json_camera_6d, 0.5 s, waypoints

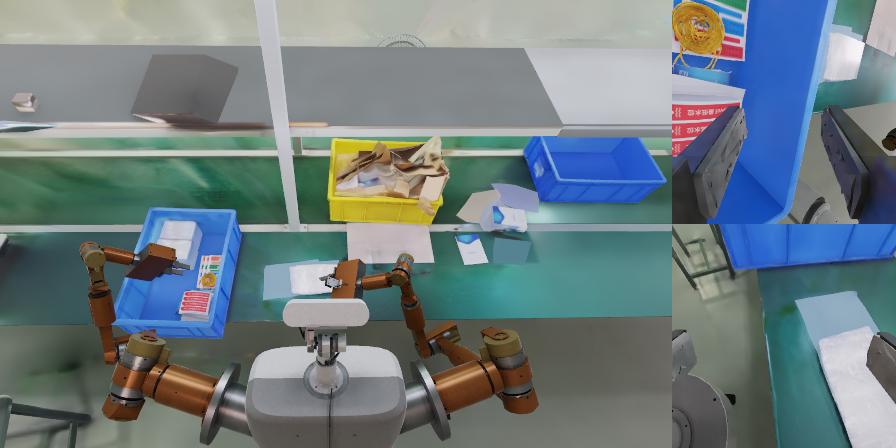R -48 215 1207, -80 22 56, 15 -83 54, 73. L -518 155 1258, 65 29 71, 73 -50 -46, 32. Camera 1380, 2 -55 -84
{"right": {"position": [-0.048, 0.215, 1.207], "rotation": [-0.581, -0.519, -0.627, 0.152, -0.826, 0.543], "gripper": 0.073}, "left": {"position": [-0.518, 0.155, 1.258], "rotation": [-0.219, -0.818, 0.532, 0.732, -0.498, -0.465], "gripper": 0.032}}

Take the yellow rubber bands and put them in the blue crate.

{"right": {"position": [-0.050, 0.215, 1.205], "rotation": [-0.579, -0.523, -0.626, 0.160, -0.825, 0.542], "gripper": 0.072}, "left": {"position": [-0.518, 0.154, 1.256], "rotation": [-0.220, -0.817, 0.533, 0.730, -0.500, -0.465], "gripper": 0.032}}
